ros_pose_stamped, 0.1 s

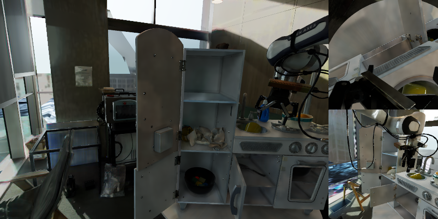R 501 -224 80, 5 13 -99, 79 60 12, 89. Camera 37 502 293, 88 -41 -23, -42 -91 3
pose: {position: {x: 0.5006, y: -0.2236, z: 0.0797}, orientation: {x: -0.441, y: -0.894, z: -0.072, w: 0.007}}
gripper: {position: 0.0887}

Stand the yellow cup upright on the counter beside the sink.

pose: {position: {x: 0.5307, y: -0.2518, z: 0.0815}, orientation: {x: -0.460, y: -0.883, z: -0.089, w: 0.016}}
